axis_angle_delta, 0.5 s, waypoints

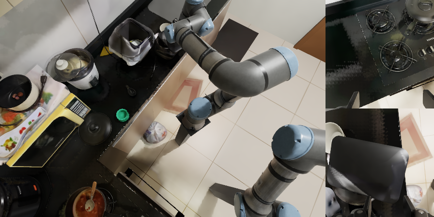R -189 -743 216, 2 -21 -98, -22 95 -21, 47. L 374 354 403, 46 -4 -89, -1 -100 5, 88. Camera 335 -164 1072, -19 -27 -94, -82 57 0

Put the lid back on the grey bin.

right position: -8.0 4.8 -5.4; rotation: -0.93 -0.32 0.20 42.2; gripper: 4.0
